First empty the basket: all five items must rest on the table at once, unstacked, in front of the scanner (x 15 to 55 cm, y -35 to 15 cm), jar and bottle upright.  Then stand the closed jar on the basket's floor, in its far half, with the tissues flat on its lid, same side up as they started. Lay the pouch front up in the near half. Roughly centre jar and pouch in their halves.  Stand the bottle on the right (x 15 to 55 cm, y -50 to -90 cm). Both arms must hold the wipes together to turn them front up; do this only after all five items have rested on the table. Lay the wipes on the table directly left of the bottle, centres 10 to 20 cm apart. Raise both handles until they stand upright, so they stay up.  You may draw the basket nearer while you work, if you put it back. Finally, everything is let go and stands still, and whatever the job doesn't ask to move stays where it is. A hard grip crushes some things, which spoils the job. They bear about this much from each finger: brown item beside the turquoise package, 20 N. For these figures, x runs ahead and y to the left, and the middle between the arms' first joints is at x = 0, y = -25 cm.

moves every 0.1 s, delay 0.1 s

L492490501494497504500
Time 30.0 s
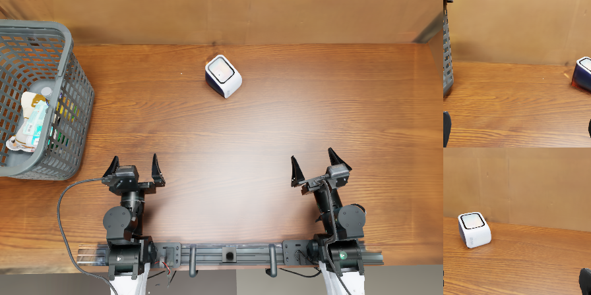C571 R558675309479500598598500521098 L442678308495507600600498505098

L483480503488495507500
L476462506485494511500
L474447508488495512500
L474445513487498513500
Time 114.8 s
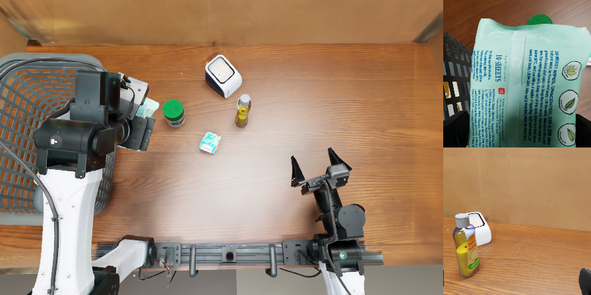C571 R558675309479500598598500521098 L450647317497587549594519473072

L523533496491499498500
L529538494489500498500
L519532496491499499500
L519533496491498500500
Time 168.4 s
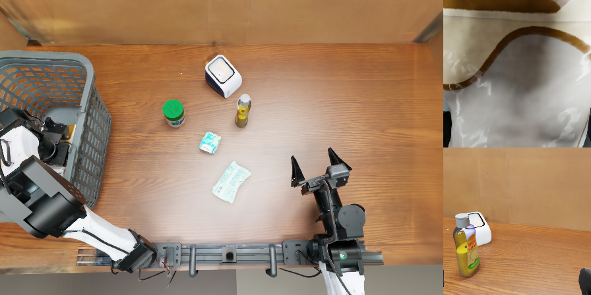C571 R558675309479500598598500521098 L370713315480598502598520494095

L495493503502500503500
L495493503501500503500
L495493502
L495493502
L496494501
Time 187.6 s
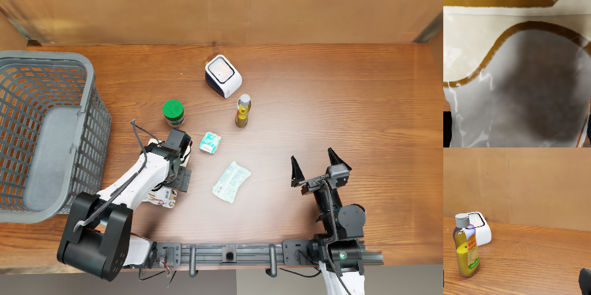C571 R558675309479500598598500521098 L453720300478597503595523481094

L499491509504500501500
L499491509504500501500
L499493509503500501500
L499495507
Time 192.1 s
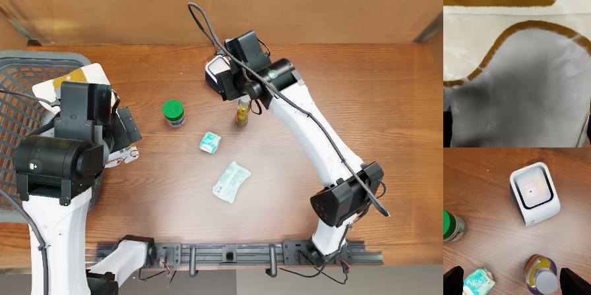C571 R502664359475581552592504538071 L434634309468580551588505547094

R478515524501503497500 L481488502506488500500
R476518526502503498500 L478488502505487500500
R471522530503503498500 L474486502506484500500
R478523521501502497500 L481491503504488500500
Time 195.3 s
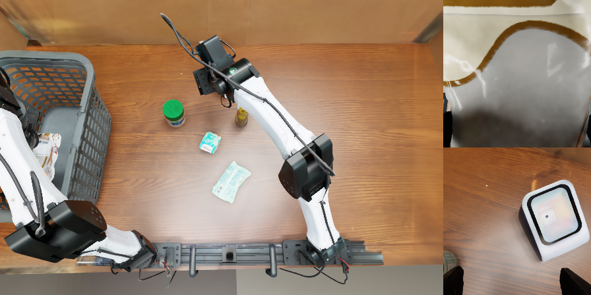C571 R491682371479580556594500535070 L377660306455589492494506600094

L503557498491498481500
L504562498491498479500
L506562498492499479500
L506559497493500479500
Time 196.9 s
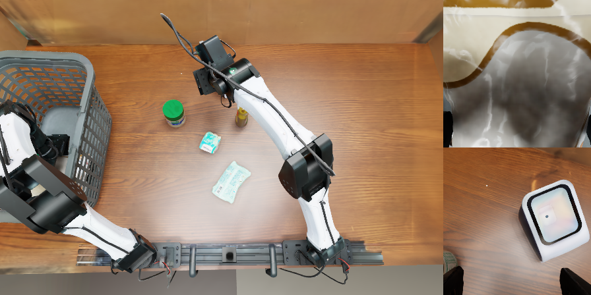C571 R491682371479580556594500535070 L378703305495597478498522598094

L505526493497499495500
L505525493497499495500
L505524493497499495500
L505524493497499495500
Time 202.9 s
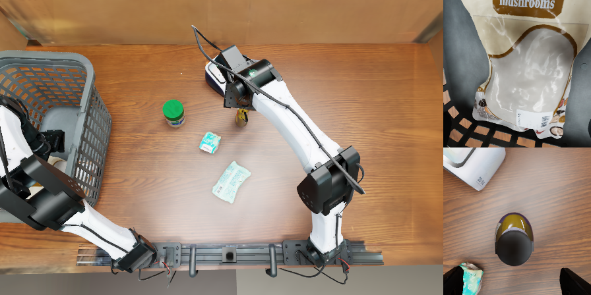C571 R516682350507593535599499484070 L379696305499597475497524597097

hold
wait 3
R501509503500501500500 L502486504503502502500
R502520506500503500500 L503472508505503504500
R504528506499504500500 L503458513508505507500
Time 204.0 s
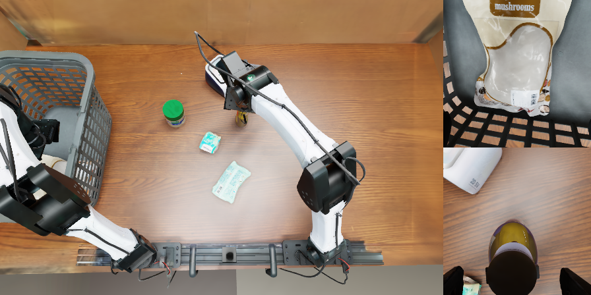C571 R516692353506593537598501481070 L381682310491599486501514599097

R504532503 L510459519513509509500
R503528501498501498500 L511459518513509509500
R502523500 L511462517512509508500
R502515500498500499494 L512464517511510508500
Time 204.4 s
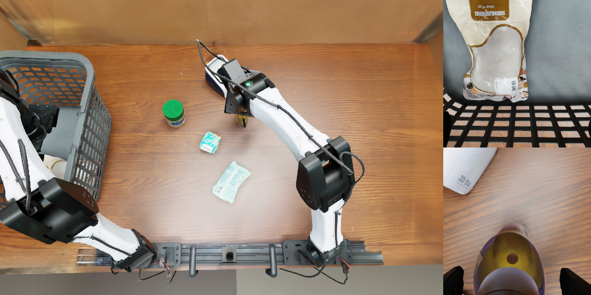C571 R517700354507593536598500481070 L385668316481598501508501600097

R502510499498500498494 L514464518511512508500
R501507500499500499488 L514467518511512508500
R501507500499500499488 L516466519511513508500
R501506500499500499493 L518467519510514509500
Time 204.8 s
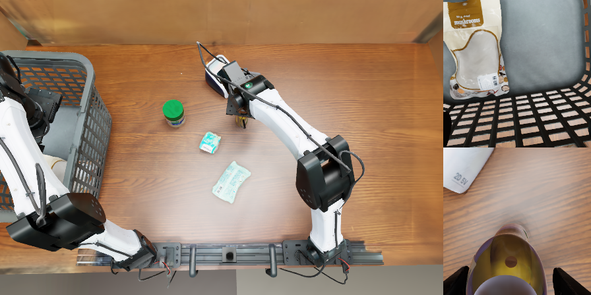C571 R517701354507593536598500480055 L391658321474595515520490597097

R501505500 L517470518509514508500
R501505500 L520472518508515509500
R500504500 L523473519507516509500
R501502500 L521477517506515508500
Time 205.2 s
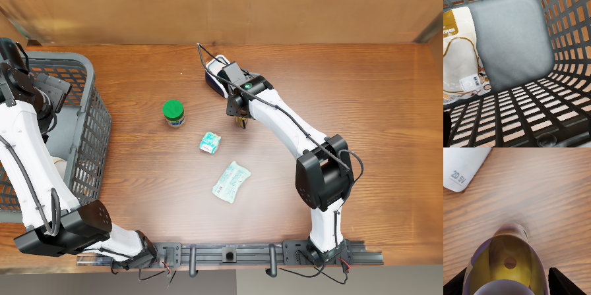C571 R517702354507593535598499480054 L400649327471591529536483592097

R500501500500500499494 L522480517505516509500
R500500500500500500494 L525482517504518509500
R500500500500500500488 L521485515502516508500
R500500500500500500488 L522488515501516509500
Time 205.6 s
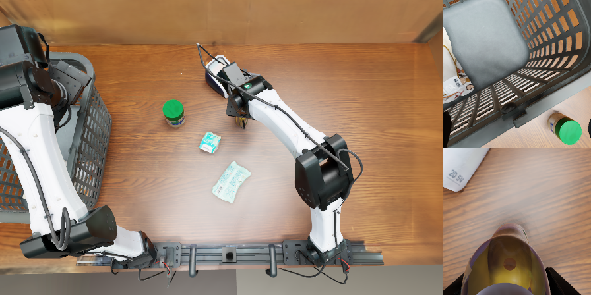C571 R517702354508593535598499480044 L410644332473588538553480582097

R500500500500500500488 L526491516501518509500
R500500500500500500488 L523494515500516508500
R500500500500500500488 L523498514499516507495
R500500500500500500488 L526502516498516507495
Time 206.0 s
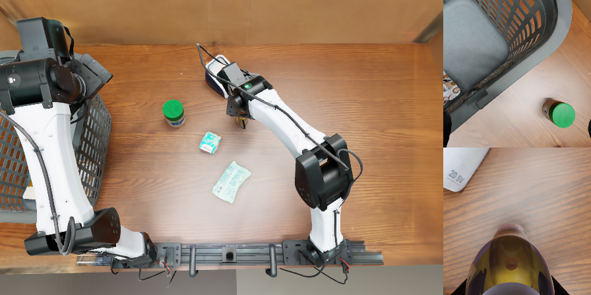C571 R517702354508593535598499480038 L420642336476587543568483572095

R500500500500500500494 L525503517498516507500
R500500500500500500494 L523511519497515506495
R500500500500500500494 L522520521494515506495
R500500500500500500504 L524528522492515505500
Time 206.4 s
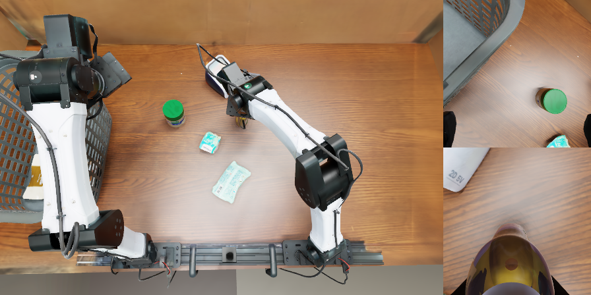C571 R517702354508593535598499480038 L431642340481586547580485559089

L523538523489515504500
L522543522488514504500
L523547521487514503500
L517540516489511502500
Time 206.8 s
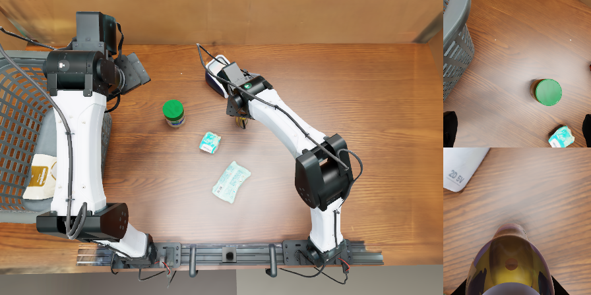C571 R517702354508593535598499480038 L440650345485589543588491547089

R500496500 L517541514490511502500
R500492500 L518543515490511501500
R500488500 L523549516488513501500
R499487502 L517544513489510501500
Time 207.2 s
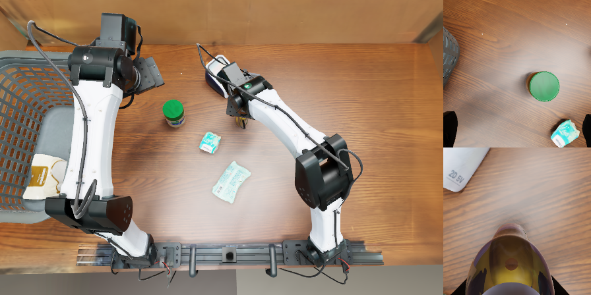C571 R517702354508594534598498480038 L446658349488591539592495539089

R497488503 L517545512490510501500
R496488505 L517546512491510501500
R496488505 L520553513490511501500
R496488505 L515547509490509501500
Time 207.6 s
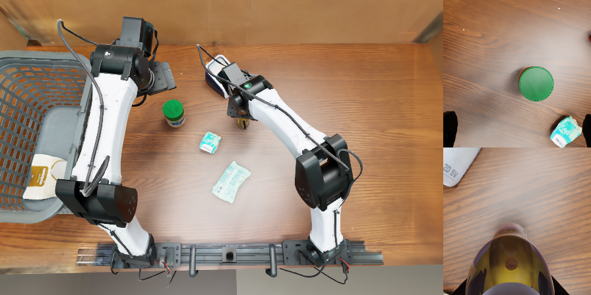C571 R518702353509594533598497480038 L452667353492593535595497530089

R496488505 L513548507490508501500
R496489506503500502500 L513550507492508501500
R497491504 L514555507491508501500
R498495502 L511550503490507501500
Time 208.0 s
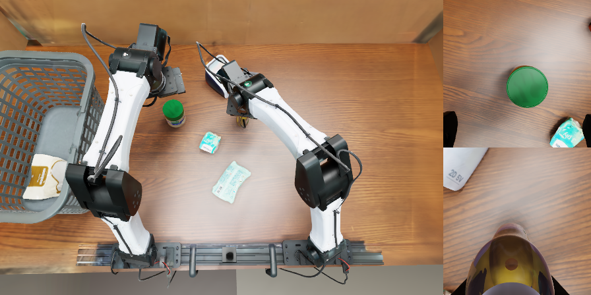C571 R517700354509594534598498480038 L457678355494595532597498524089

R499496501 L506545501492505501500
R499496501 L503540501495504501500
R499497501 L502539499495503501500
R500498500 L501536497494503501500
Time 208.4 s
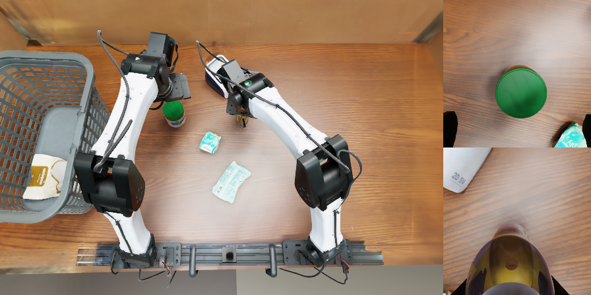C571 R517700354508593535598499480038 L458686357495595530598499521089

R500498500 L501533497494503501500
R500498500 L501531498495503501500
R500498500 L501531498495502501500
L501531497494502501500
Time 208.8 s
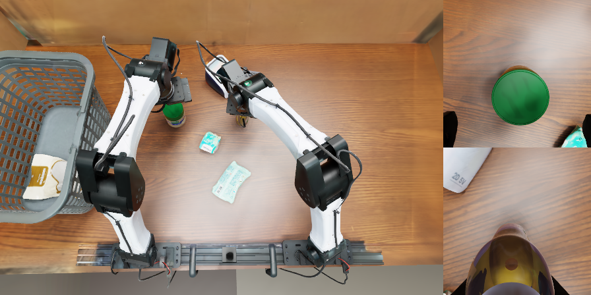C571 R517700354508593535598499480038 L459690357495595530598499521089

L501530497494502501500
L501530497494502501500
L500528496494502501500
L500525496495502501500
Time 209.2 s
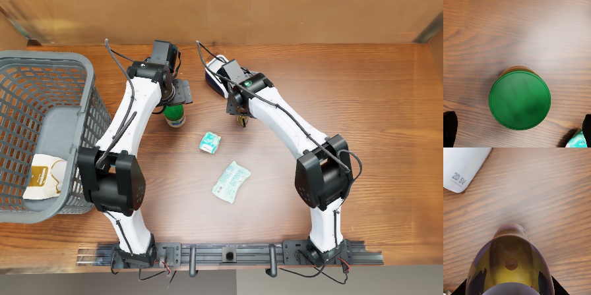C571 R517700354508593535598499480038 L459692357495596529598499521089

L500523497495502501500
L500522497495502501500
L500521497495502501500
L500521497495502501500
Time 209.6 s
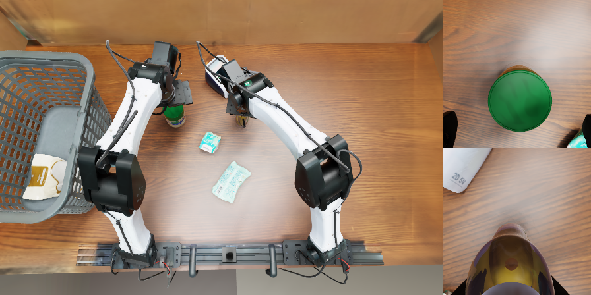C571 R517700354508593535598499480038 L459693357495596528598499520089

L500518497496502500500
L500510498
L500503499
hold
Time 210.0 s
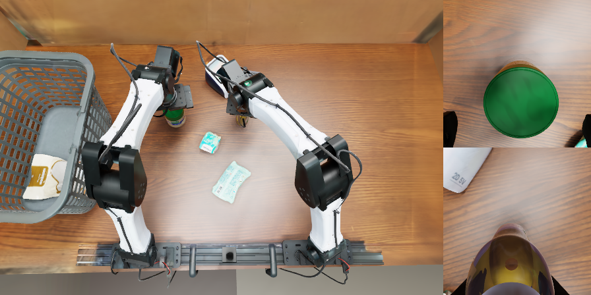C571 R517700354508593535598499480038 L459698356495597525598500518089

hold
hold
R500489500 L500514501
R500479500 L501527503
R501465500 L500532499
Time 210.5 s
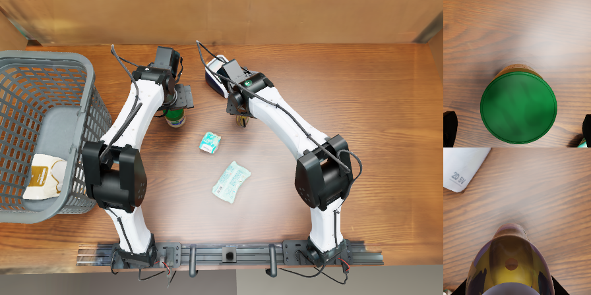C571 R518698353509594533598497480038 L459701357496596527598499518089

R501456502 L499530497
R502453503 L499525498
R502466504 L500515499
R513476502500499501500 L500511498
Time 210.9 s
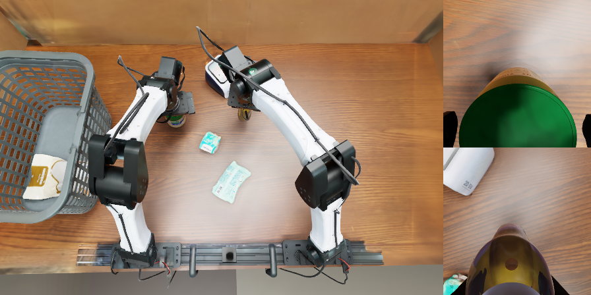C571 R518683354508593536598499479038 L459710356495597525598500518089

R526484497496498499500 L500508499
R535481496495497499500 L499509500
R523482499498497501500 L499507499
R523486498499496501500 L499505499499499501494
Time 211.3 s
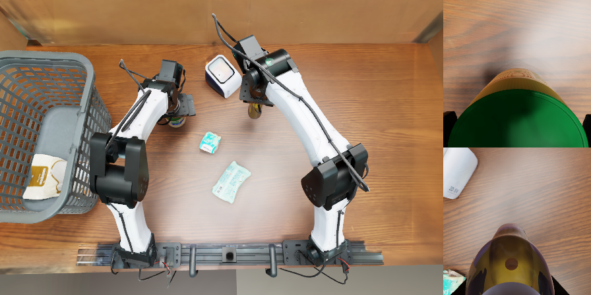C571 R527679353510594531597497478038 L459712356495597526598500518089

R527494495497496501500 L499502500499499501494
R536500491495496500500 L499501500500499501491
R529506492494496500500 L499500500500499500493
R528509491494496500500
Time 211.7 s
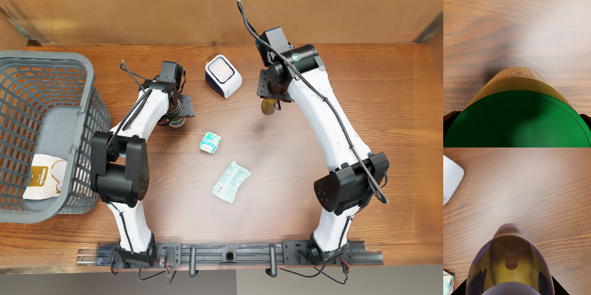C571 R538674353509594533597499478038 L459713356495597525598500518078

R529511490494495500500
R536511489494496501500
R528509492495496501500
R526509491496496501500 L500499501500500500494
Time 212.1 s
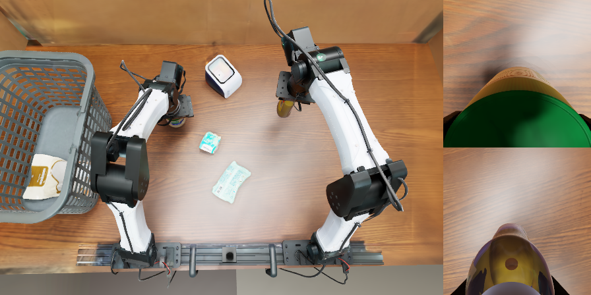C571 R552674351509595530597498477038 L459713356495597525598500518077

R528511490496496501500 L500499501500500500494
R535512488495496501500 L500499500500500500488
R527510490496497501500 L500499501500500500488
R525511491497496501500 L500499501500500500488
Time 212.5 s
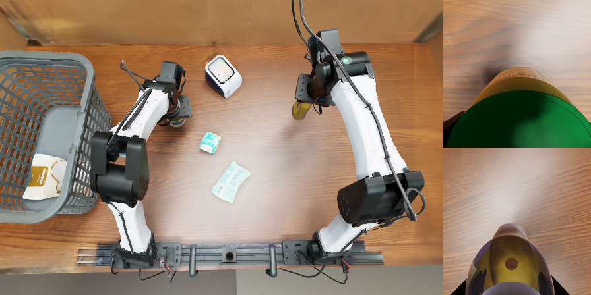C571 R563674348509595530597498476038 L459713356495597525598500518068

R527512490498496502500 L500499501500500500494
R534513488498497502500 L500499501500500500494
R526511489497497501500 L500499501500500500494
R524513490498497501500 L500499501500500500504
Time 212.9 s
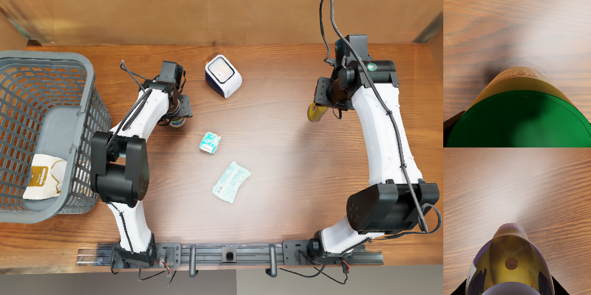C571 R575674346509594532597499474038 L459713356495597525598500518068

R526516490498497501500
R534518487498497502500
R524516489498497502500
R519523491498496502500
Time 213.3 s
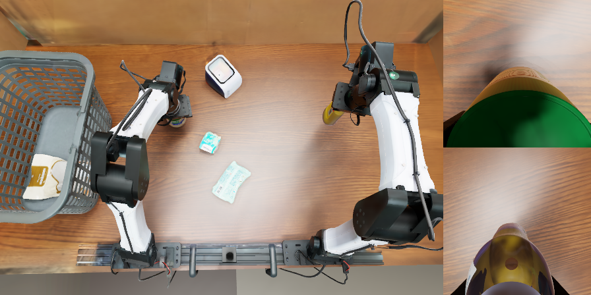C571 R587676343511594534596499472038 L459713356495597525598500518068

R517532492499496502500
R520540490498497502500
R514545489496497502500
R503543491496496502500
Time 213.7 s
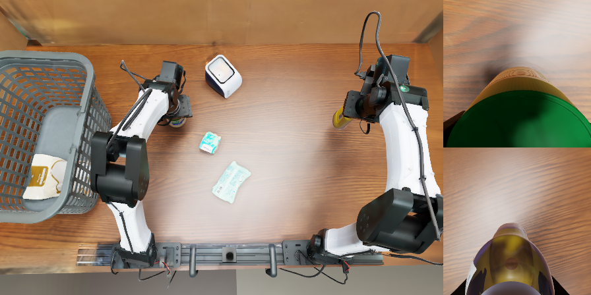C571 R594682342512592537596499472038 L459713356495597525598500518068

R495539494496495503500
R493534494496496503500
R494525495497497503500
R494524494496497503500 L501495501
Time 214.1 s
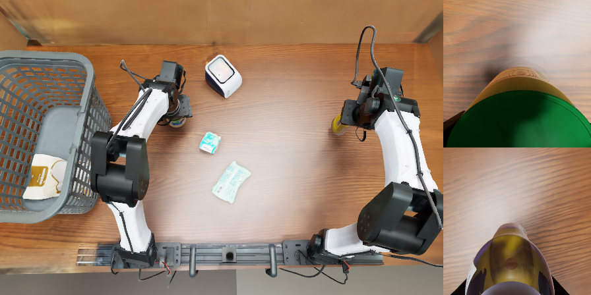C571 R595692341512592537596498473038 L459713356495597524598500518068

R494524495497498503500 L501491501
R494524495496498504500 L500489501
R494523494496498504500 L500488504
R494522495496498504500 L501489505503500500500
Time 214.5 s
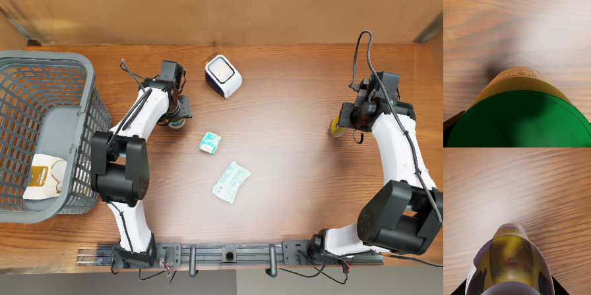C571 R595694341512592537596498474038 L459713355495597522598501518068

R494524494496498503500 L501490505503500500500
R495524494495498503500 L500491505503500500500
R495523494495498504500 L501491505503500500500
R495523495495498503500 L501491505503500500500
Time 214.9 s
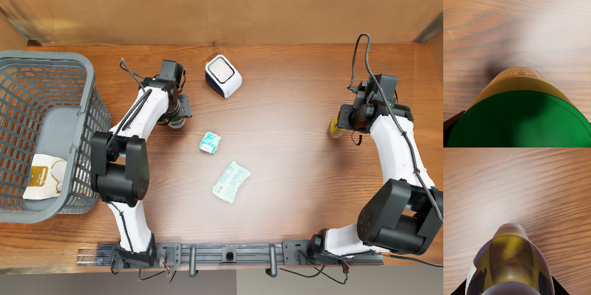C571 R595696341512592538596498474038 L459712355495597522598501518068

R495522495495498503500 L501492504
R494522493495498504500 L500493503
R494521494495498504500 L500494502
R494520494495498504500 L500495501
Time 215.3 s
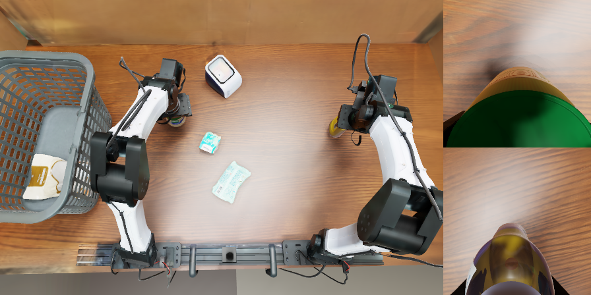C571 R595697341512592538596498474038 L459711356495597523598501518068

R494519494495498503500 L500496501
R495519494495498503500 L500496501
R495517495495498503500 L500496501
R497512497496498502500 L500496500
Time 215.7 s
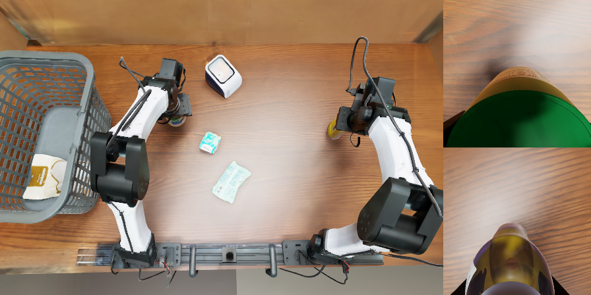C571 R594700340510593536597499475038 L459711356495597523598501518068

R498507499 L500496501
R499503499 L500496501
R500502499 L499496501
L499496501
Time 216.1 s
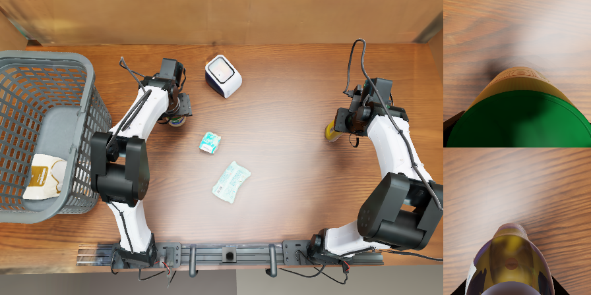C571 R594701340509593535597500476038 L459711356495597524598501518068

L500497500
hold
hold
hold
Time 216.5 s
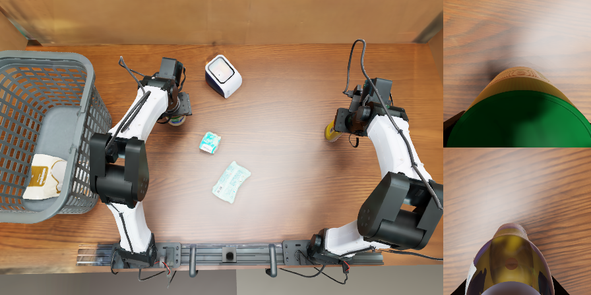C571 R594701340509594534597500476038 L459710356495597524598501518068

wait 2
R500500500500501500533 L500492500
R500499500500501500533 L500482500
R500499500500501500517 L499468501501499499500
L499458503503499499500
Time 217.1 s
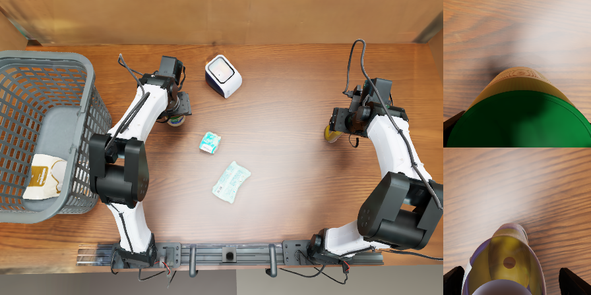C571 R594701340509594534597500476069 L459706355494597522598502518068

L498454504504499499500
L494455504505499498500
L490458503506498498500
L488460502506497498500
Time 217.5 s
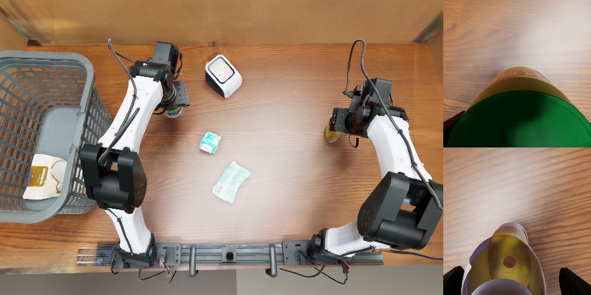C571 R594701340509594534597500476069 L459690356495596527598500519068

L489473502504497498500
L486473502505497498500
L483472501505496498500
L480464500507496497500
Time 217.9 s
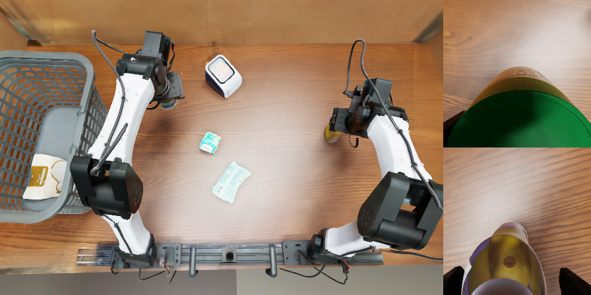C571 R594701340509594534597500475069 L455680356495595532598498522068

L485471502506497497500
R498479494 L481464501509496497500
R497458488 L476458500511495497500
R497436490505499499500 L468447498514494497500
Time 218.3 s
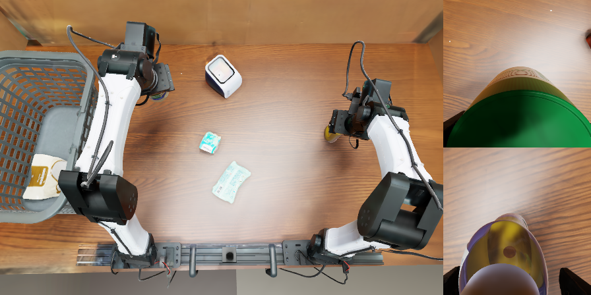C571 R592700335507596526597500475069 L449668357494591541596494527068

R499422496510499498500 L466440498516493497500
R494424494512497498500 L465440497517494498500
R490431492513495498500 L465445497516494498500
R485448495515493499500 L467457497513495499500
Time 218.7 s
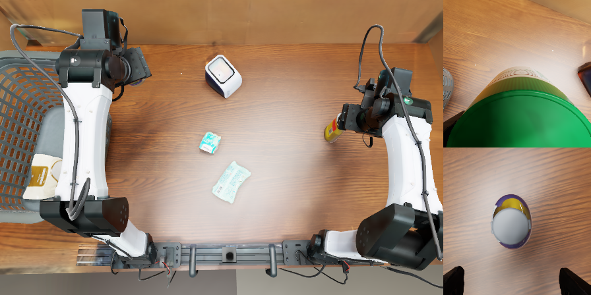C571 R591678331508594534597500475069 L437647356490581558593486535068

R482462499516490499500 L469465498511495500500
R479474500515489500500 L472470498510496500500
R482488499509490500500 L481481500507498500500
R481494497508490500500 L477484500506498501500
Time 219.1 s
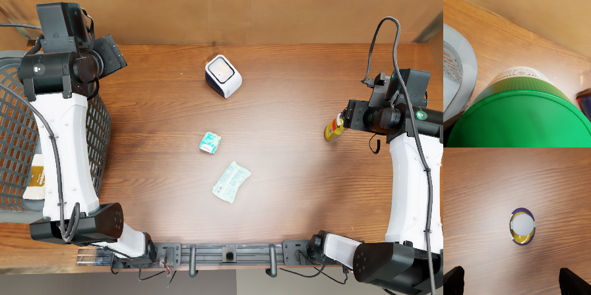C571 R587666331508587549598502481069 L427636354484573566590482541068

R480495499509489500500 L470485499505496502500
R476492497511487500500 L461483499506494502500
R475490497512487499526 L457489498504493503500
R475491496512487499526 L456498498501493503500
